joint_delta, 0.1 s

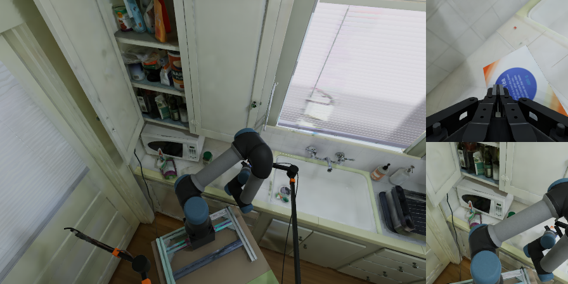R joints -269 -30 130 -230 -56 7, 283 -501 154, 57 -52 -63, -82 -28 -50, 1. Camera -411 96 1433, 60 -27 -75, -41 -91 0

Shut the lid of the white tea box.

R500505498497500500499
